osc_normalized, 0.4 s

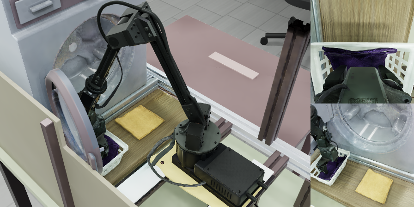R 233 117 40, -1 0 -100, -100 -7 1, 55. Camera -330 465 805, 51 -52 -68, -71 -70 0

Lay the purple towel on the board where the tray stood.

[-0.002, 0.001, -0.060, 0.003, 0.008, -0.009, 0.52]
